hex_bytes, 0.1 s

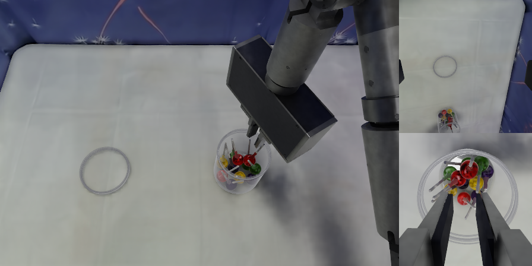R 109 447 218, 0 100 1, 52 1 -85, 15. L -361 185 166, 1 96 28, -3 -28 96, 80. Camera 601, 3 89 45, 100 -3 0

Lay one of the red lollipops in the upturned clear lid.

81F7FE8677F481D80BD35800800800800800800000
